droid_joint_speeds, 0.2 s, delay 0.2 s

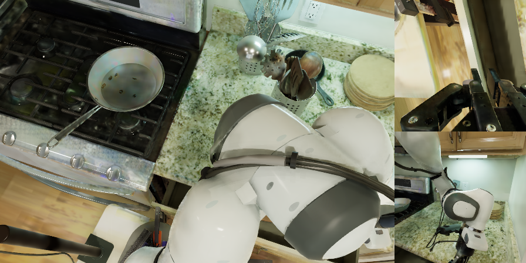R joints -2 26 -40 -137 12 132 51, 256 -290 19, -39 17 -91, 89 -19 -42, 17. Camera 43 -2 964, 39 16 -91, 39 -92 0

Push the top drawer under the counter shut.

[-0.21, -0.30, 0.00, -0.32, 0.41, 0.42, -0.08, 1.00]
